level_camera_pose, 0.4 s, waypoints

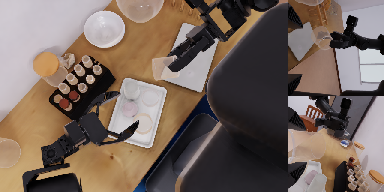R 73 731 277, -74 27 -62, -14 84 53, 63. L -35 715 156, 81 18 56, 55 8 -83, 85. Camera 951, 0 97 25, 100 0 0
R518683319426527438486584553063 L491679289581518556555508417085

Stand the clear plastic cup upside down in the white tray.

R505674305450497414463591518048 L487669291589492545546520413086
